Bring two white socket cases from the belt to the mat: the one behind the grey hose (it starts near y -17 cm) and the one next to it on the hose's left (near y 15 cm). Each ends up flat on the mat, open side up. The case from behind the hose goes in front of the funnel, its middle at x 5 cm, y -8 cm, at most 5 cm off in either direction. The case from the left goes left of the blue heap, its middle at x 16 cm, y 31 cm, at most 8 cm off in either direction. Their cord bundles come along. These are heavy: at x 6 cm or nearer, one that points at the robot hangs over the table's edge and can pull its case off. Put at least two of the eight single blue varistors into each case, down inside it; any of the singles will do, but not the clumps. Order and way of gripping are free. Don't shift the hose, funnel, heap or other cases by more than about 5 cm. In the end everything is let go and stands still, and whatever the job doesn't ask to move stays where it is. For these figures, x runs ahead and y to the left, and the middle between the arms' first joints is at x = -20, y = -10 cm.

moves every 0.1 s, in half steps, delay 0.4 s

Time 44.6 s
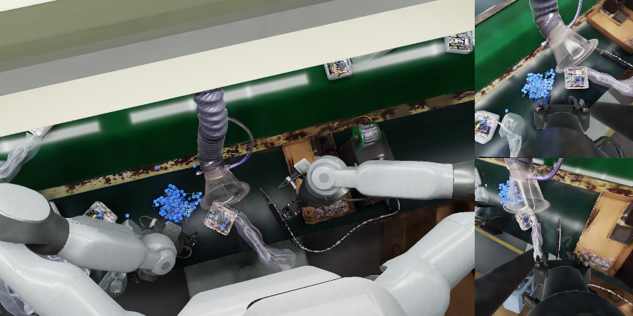C577 R543778273483596479578526557059e635663277 L462789262514595528590500456056e402645258

hold
hold
hold
hold
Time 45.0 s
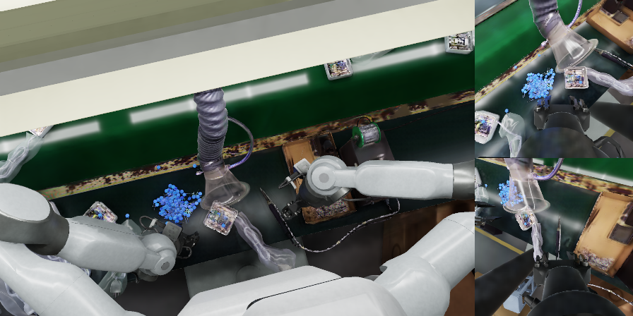C577 R543778273483596479578526557059e635663277 L462789262514595528590500456056e402645258

hold
hold
hold
hold
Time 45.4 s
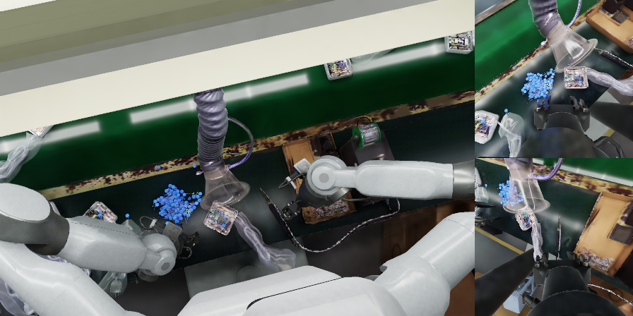C577 R543778273483596479578526557059e635663277 L463789262514595528590500456056e402645258

hold
hold
hold
hold
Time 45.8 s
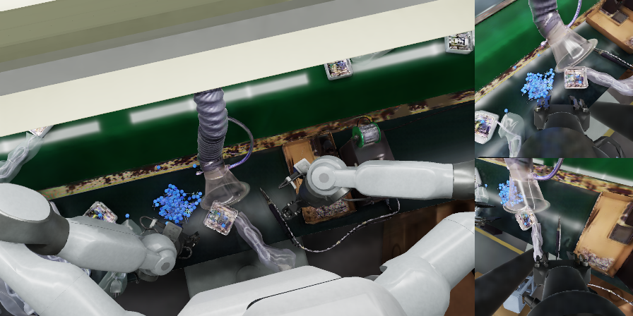C577 R543778273483596479578526557059e635663277 L463789262514595528590500456056e402645258

done
